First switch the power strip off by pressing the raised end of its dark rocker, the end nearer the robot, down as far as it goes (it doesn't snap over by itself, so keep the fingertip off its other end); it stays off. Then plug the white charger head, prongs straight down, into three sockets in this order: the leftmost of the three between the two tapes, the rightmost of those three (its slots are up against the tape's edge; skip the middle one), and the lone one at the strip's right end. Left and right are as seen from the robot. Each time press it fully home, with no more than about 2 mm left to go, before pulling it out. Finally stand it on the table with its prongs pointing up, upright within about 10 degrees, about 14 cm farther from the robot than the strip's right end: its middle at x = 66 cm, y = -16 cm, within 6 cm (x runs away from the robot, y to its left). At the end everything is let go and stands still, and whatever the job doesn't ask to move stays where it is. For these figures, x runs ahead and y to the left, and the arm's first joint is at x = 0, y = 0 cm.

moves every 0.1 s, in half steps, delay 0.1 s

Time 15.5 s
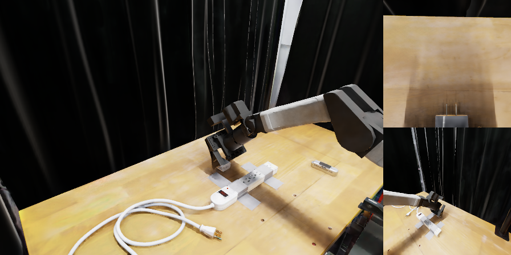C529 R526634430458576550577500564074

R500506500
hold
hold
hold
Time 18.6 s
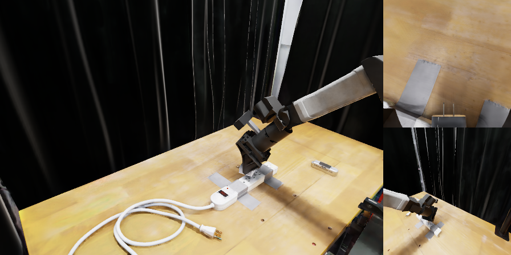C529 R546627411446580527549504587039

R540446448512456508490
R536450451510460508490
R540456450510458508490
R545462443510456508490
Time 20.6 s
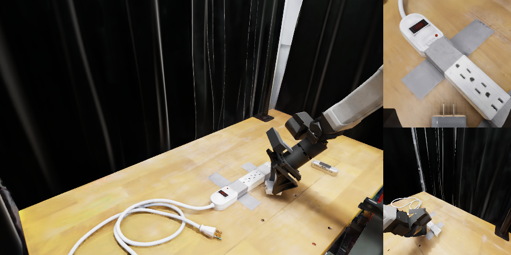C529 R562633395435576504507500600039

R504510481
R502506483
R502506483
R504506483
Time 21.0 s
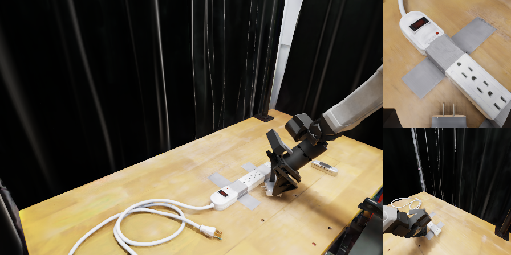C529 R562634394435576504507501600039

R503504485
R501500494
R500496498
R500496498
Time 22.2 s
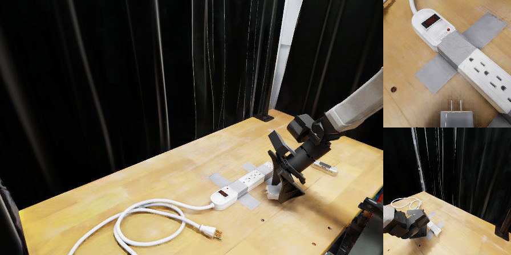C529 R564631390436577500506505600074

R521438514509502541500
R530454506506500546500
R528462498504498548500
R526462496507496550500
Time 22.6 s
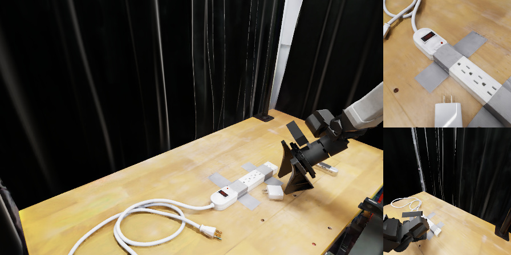C529 R569626392422563505509503600074

R524466497507494550500
R523474495506494548500
R513484495506494536500
R508506488499494525500
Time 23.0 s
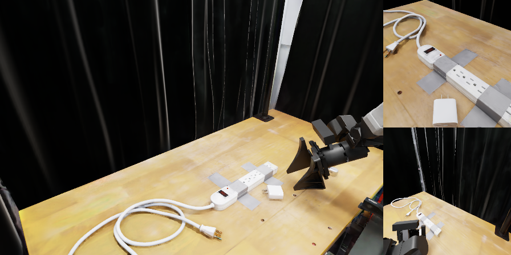C529 R575621393410542508509500600074

R501518487497494515500
R503524493498496511500
R505522497500498508500
R508522498499500506500
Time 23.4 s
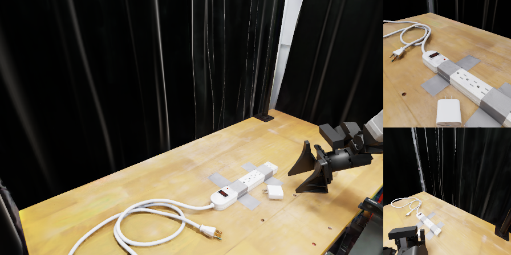C529 R575623392406534505506501600074

R508522498499500506500
R508524498
R508522498
R506516499
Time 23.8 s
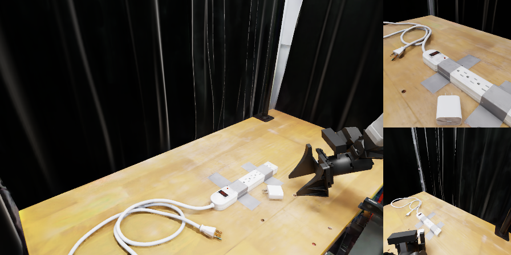C529 R576626391405531505506501600074

R504510501
R503508503
R503508503
R505508503
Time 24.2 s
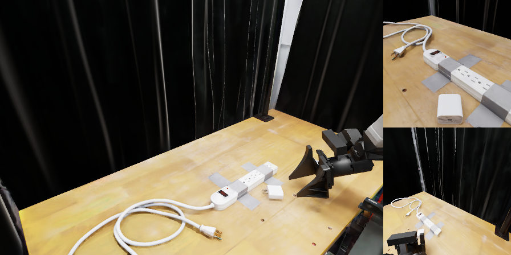C529 R577626391405530505505501600074

R503506503
R501504504
R501500504
R501500506
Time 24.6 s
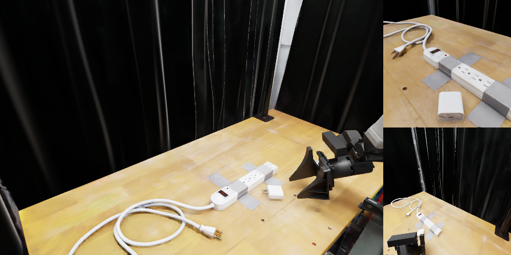C529 R577627391405530505506502600074

R499498506
R499498506
R501498504
hold
hold
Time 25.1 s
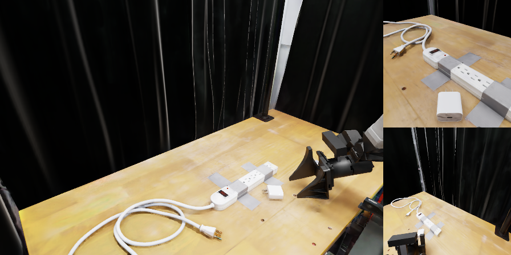C529 R577627391405530505506501600074

hold
R486512501
R470524503498500500500
R458532495
R453536482485500499500
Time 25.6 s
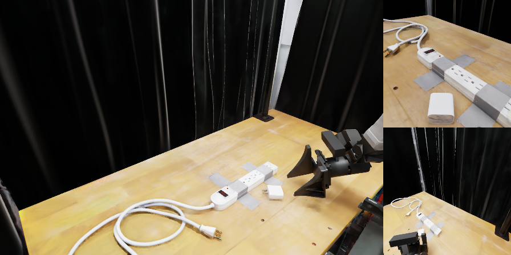C529 R576628395405529507506495600074

R462530478483500498500
R470526476483502498500
R473522481485502497500
R473520481487502497500
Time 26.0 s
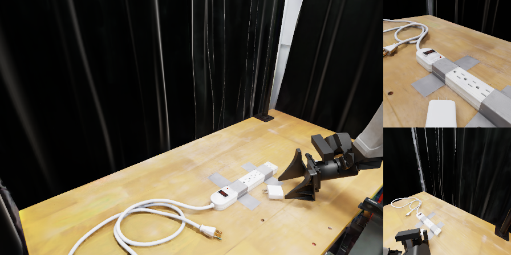C529 R570631395404528506505496600074

R475520481487502497500
R484516483489502496500
R484516483489502496500
R482516485491502498500
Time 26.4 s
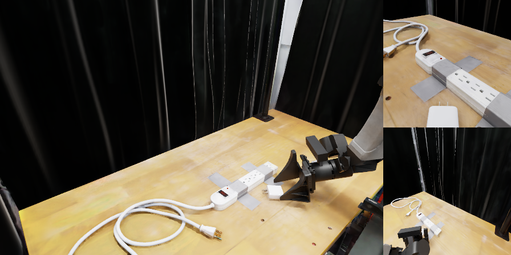C529 R567632394404529506505498600074

R479516486491502498500
R484514483491500498500
R488512484491500498500
R493510487493502497500
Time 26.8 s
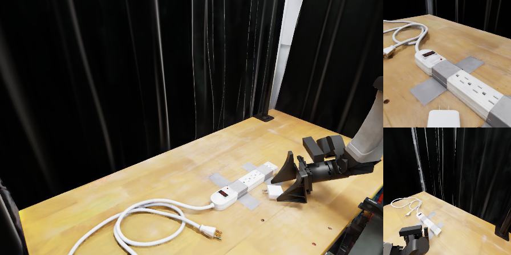C529 R564633394404529506506499600074

R494510489493502497500
R495510487493500497500
R495510487493500497500
R495508489
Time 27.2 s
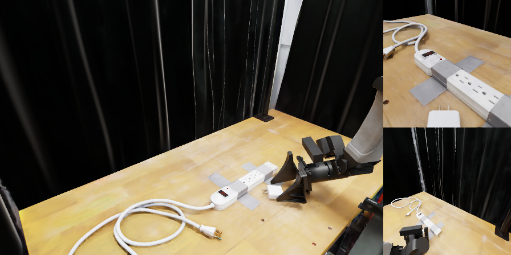C529 R564633394405529506506500600074

R498506490
R500504492
R501504494
R501502496
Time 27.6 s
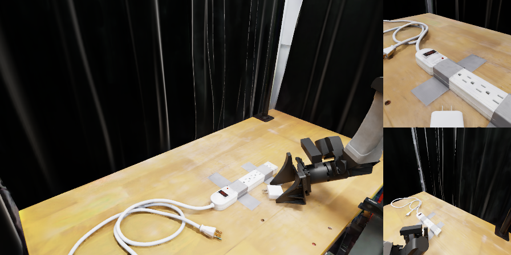C529 R564634393405530505506501600074

hold
R500500498500500500460
R500500500500500500460
R500500500502500500460
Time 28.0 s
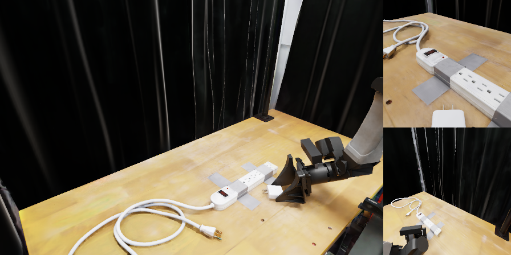C529 R564634392405530505506502600049

R500498500502500500461
R500498500502500500462
R500500500502500500462
hold
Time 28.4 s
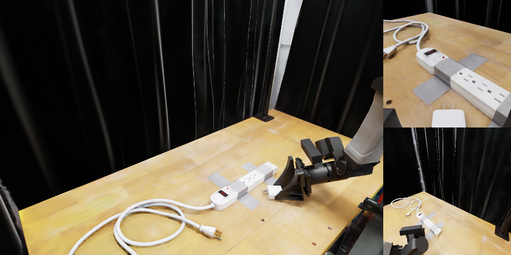C529 R564634392405530505506502600039

hold
hold
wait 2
R497468503504496491490
R493436504506494482490
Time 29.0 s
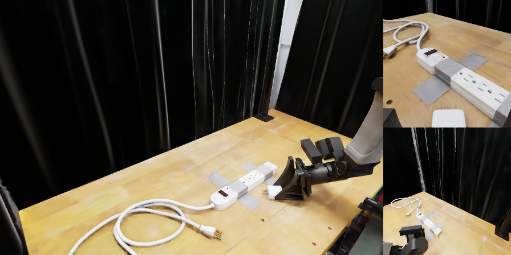C529 R564634392405531505506503600039

R487424517519490473490
R481416543538484469490
R477416564548482467490
R477418571552480466490
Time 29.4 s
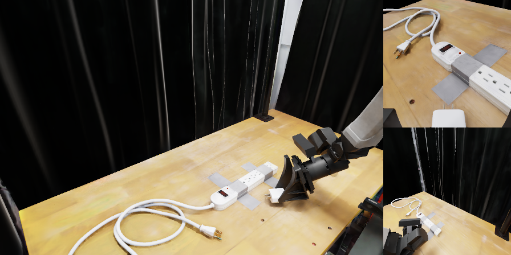C529 R563630386412547495501511599039

R480426566550480465490
R481430564547480463490
R481432562545482463490
R479432562545482463490
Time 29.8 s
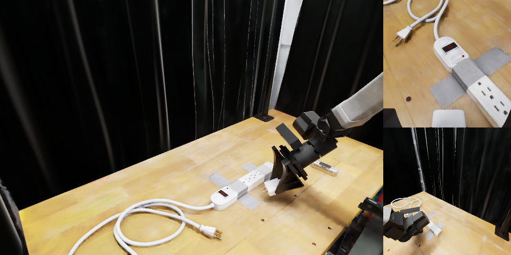C529 R560625388425566492489500599039

R478432560543482464490
R478432560541482464490
R478434560539482463490
R476440558539482463490
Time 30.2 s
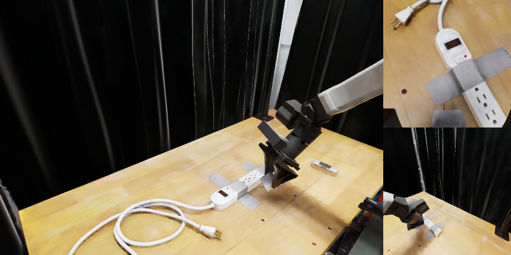C529 R557621390444582493476492597039

R476452557537484463490
R480468547532484460490
R485484542527486457490
R485488542526486458490
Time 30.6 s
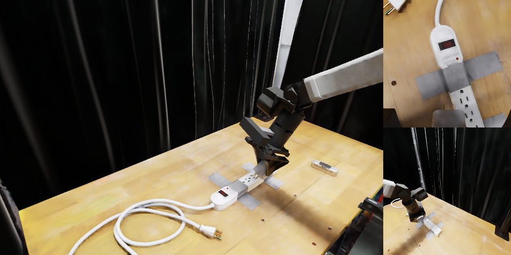C529 R553615394463593500464485592039

R481486543526484458490
R479482545528484459490
R477480546528484459490
R479482544528484459490
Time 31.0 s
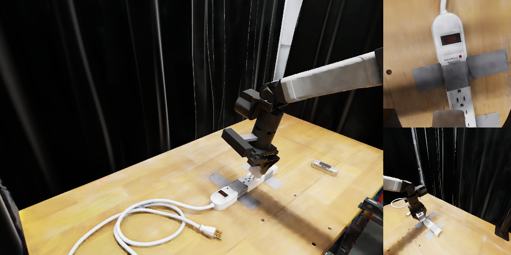C529 R550616396486599505452488587039

R481484543526486461490
R484484538523488466490
R487484536521490473490
R490490531518492482490
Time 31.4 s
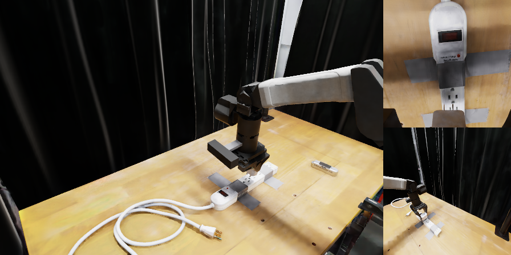C529 R547616399507599514442492581039

R493496526515494486490
R494502520512494489490
R493502516508496492490
R493498514505496497490
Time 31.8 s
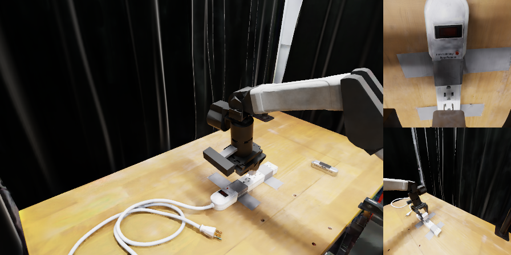C529 R546618401515597520439493579039

R493492514
R493488514
R492488512
R492488512
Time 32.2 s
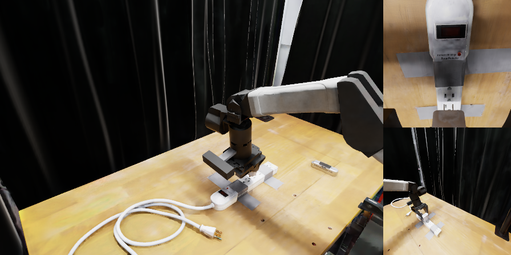C529 R546618401517596521438494578039

R494492510
R497496507
hold
hold
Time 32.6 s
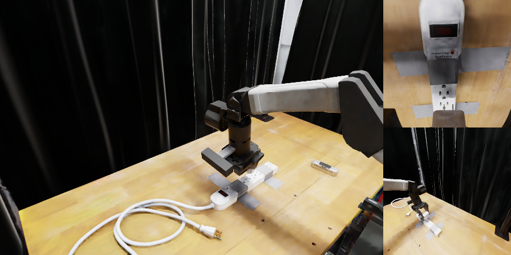C529 R545617402515596523437491577039

hold
hold
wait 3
R500508500500500498490
R500516502502500498490
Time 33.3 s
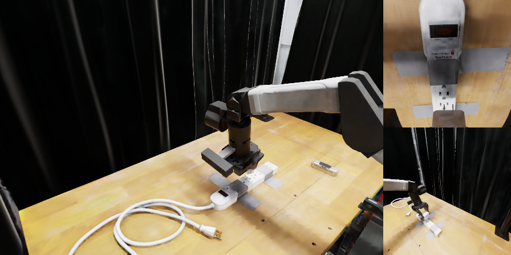C529 R545617402515596523437492577039

R504522501501502496490
R508522498499502494490
R508520498
R506516501
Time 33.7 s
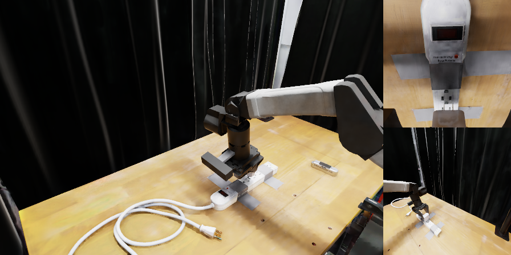C529 R546620402517596521437494577039

R506512499499500496490
R508516498
R507520496
R507514496
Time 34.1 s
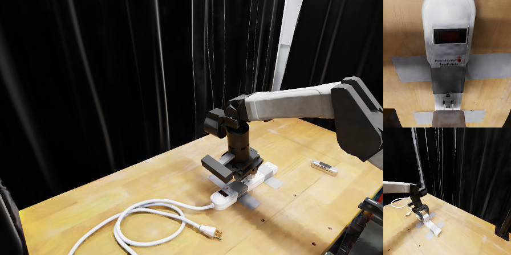C529 R546622402518596521437495578039

R508510498
R509510496
R509510496
R507510496
R507510496
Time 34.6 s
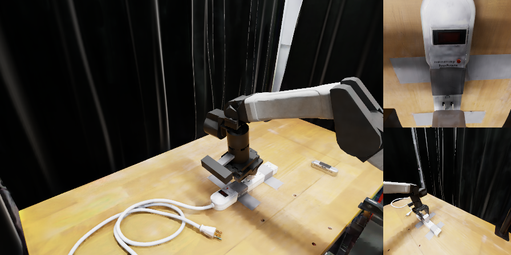C529 R546623402518596521437495578039

R507506496
R505506497
R503502497
R503500495
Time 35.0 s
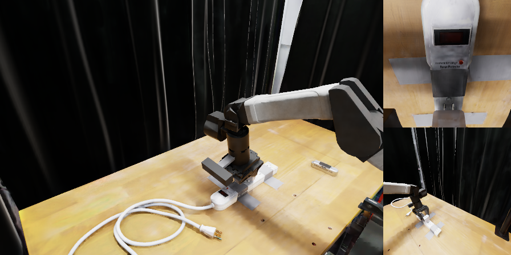C529 R546624402519596522437495577039

R503500497
hold
hold
hold
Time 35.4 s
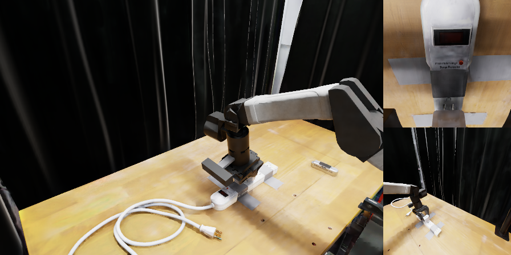C529 R546624402519596522437495577039

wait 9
R500508500
R498516502
R500536492493502497490
R500554484487502497490
R500556484487502497490
R502568481485504495490
R503580477482504494490
R505584476483504496490
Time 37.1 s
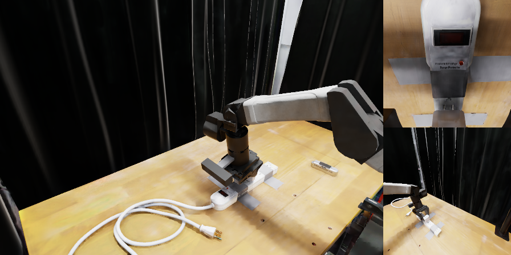C529 R546624402520596521437496577039

R506592472483504496490
R506598470480504494490
R507602468478504495490
R507604468478504495490
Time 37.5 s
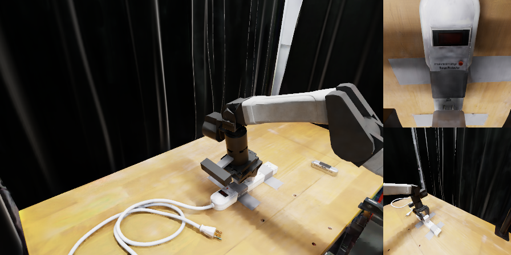C529 R546624402521596520437497578039

R509608465477504497490
R508614461475504497490
R507620459475504497490
R507620458473504498490
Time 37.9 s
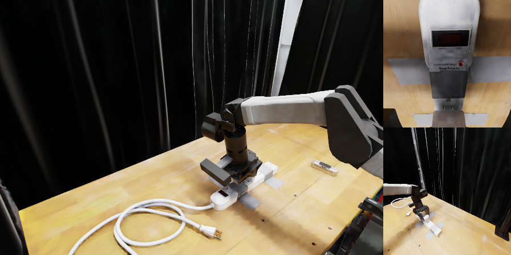C529 R546624402522595520437498578039

R507620458473504498490
R507620458473504498490
R505620456473502498490
R507614456473502498490
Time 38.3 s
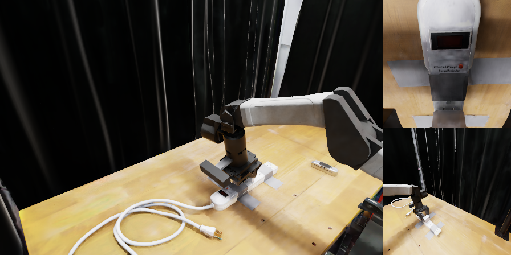C529 R546626402522595520438498578039

R507600458475502499490
R507600458473502500490
R507600458473504500490
R507600458473502500490
R508608453473502500490
R508614451471504498490
R509618449469504499490
R507622449469504499490
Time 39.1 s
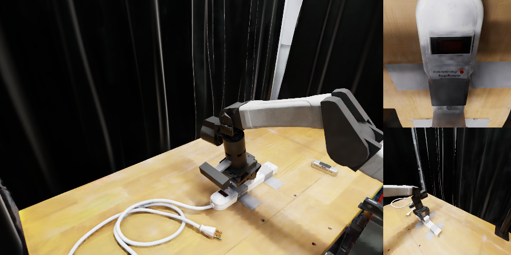C529 R546627402523595520437498578039

R509628447467504499490
R508632445467504499490
R508632445467504499490
R508632445467504499490
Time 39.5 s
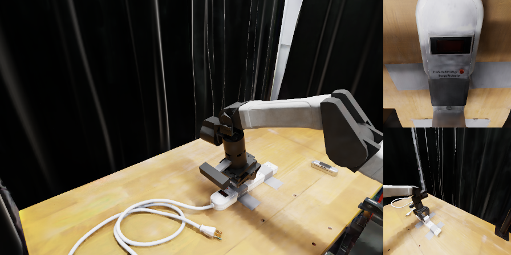C529 R546627402523595520437499578039

R510632444467504499490
R510632444467504501490
R510632443467504499490
R510630443467504499490
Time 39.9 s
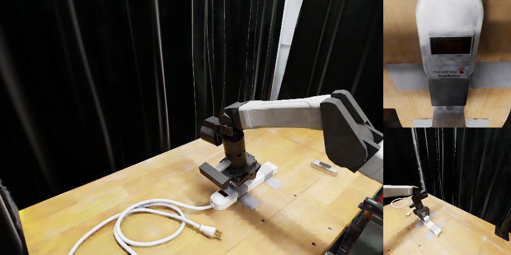C529 R546627402523595520437499578039

R510630444467504499490
R512632442465504499490
R512632442465504499490
R512632442465504499490
R512632442465504499490
R512632442465504499490
R512632442465504499490
R500500500500500500490
hold
R498506500
R498508498
R497530488492500502490
R498550482488502503490
R499564476484502501490
R502574471482502502490
R502580471480502502490
R503588467478502501490
R502594463476502501490
R502600461476502501490
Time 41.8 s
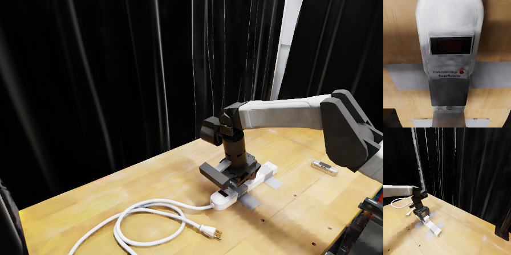C529 R546627402523595520437499578039

R504600460476502501490
R503606458474502502490
R506610454471504500490
R506616452469504501490
R505620450470504503490
R504618452470504503490
R507618449469504501490
R507618449469504501490
R507618449469504501490
R505618450469504501490
R507618449469504501490
R506618452470504503490
R505618450470504503490
R507618449469504501490
R505618450469504501490
R504592462476502501490
R498566474484502501490
R497542486490500502490
R494518499497500503490
R487474515508500507490
R480428531519500510490
R477410536521500512490
R476390540526500515490
R475376544528500514490
R478364548532500516490
